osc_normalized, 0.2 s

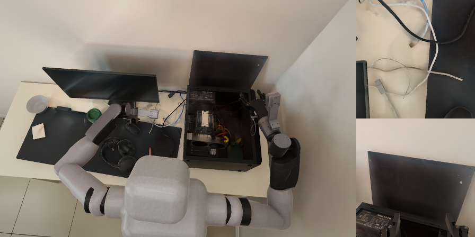R 467 -316 398, 93 27 -26, 28 -96 0, 70. L 456 222 84, 29 -10 -95, -96 -2 -29, 23. Camera 2 -31 1189, 38 2 -92, 7 -100 1

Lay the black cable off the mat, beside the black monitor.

[0.000, 0.000, 0.000, 0.000, 0.000, 0.000, -1.00, -0.108, -0.044, 0.051, 0.040, 0.133, -0.003, -0.09]
